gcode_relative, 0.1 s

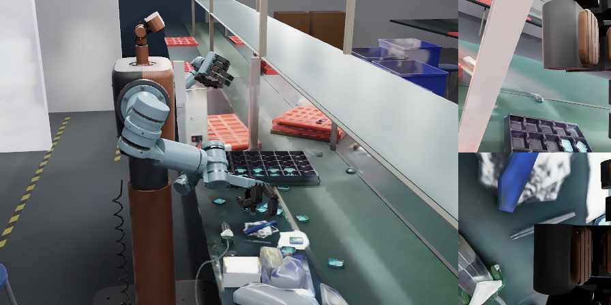R 357 -228 63, -10 -27 -96, -42 88 -21, 57, tips -73 -68 112, -85 -134 118, -64 -151 116, -14 -81 62, 5 -92 53. L 344 493 348, 78 0 -63, 34 -84 42, 59, tips -74 72 109, -83 142 115, -60 152 113, -12 83 61, 8 92 53. Camera 40 -1768 853, 13 93 -34, 99 -14 0

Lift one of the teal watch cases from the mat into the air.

T1 G91 G1 X6.1 Y-5.0 Z-1.8 A-0.2 B0.8 C2.0 S59.9
T2 G91 G1 X0.0 Y0.0 Z0.0 A0.0 B0.0 C0.0 S60.4
